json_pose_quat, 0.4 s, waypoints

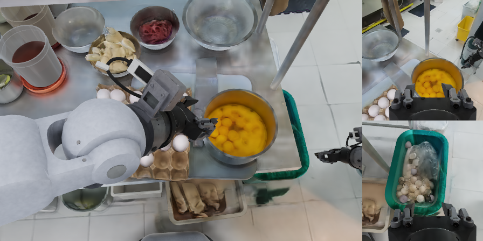R 388 -565 -142, 36 5 -93, 14 -99 0, 57. L 370 -104 318, 43 -52 -73, -77 -64 0, 56. Camera 118 -36 865, 39 -3 -92, -7 -100 0
{"right": {"position": [0.388, -0.565, -0.142], "rotation": [0.014, -0.980, -0.068, -0.187], "gripper": 0.057}, "left": {"position": [0.370, -0.104, 0.318], "rotation": [0.155, 0.843, -0.395, 0.330], "gripper": 0.056}}

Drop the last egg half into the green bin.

{"right": {"position": [0.386, -0.564, -0.144], "rotation": [0.014, -0.980, -0.068, -0.184]}, "left": {"gripper": 0.057}}
